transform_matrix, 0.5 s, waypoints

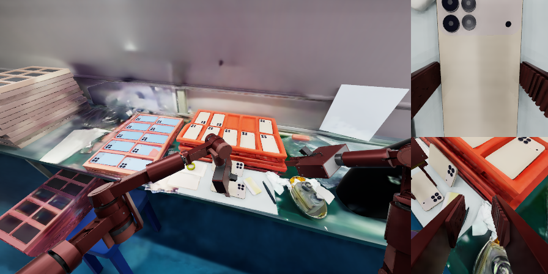R 594 -348 197, 57 37 -73, 55 -84 0, 27. L 584 -110 21, -8 -30 -95, -96 27 0, 79. Base. Camera 219 0 646, 77 0 -64, 0 -100 0
right matrix: 0.613 0.548 0.569 0.594 0.404 -0.837 0.370 -0.348 0.679 0.003 -0.734 0.197; gripper: 0.027
left matrix: -0.258 -0.962 -0.085 0.584 -0.914 0.271 -0.303 -0.110 0.315 0.000 -0.949 0.021; gripper: 0.079
base: 0.000 0.000 0.000

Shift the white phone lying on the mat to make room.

right matrix: 0.618 0.546 0.565 0.594 0.404 -0.838 0.368 -0.348 0.674 0.001 -0.738 0.198; gripper: 0.028
left matrix: -0.262 -0.961 -0.089 0.584 -0.913 0.277 -0.300 -0.110 0.313 0.003 -0.950 0.022; gripper: 0.069
base: 0.000 0.000 0.001
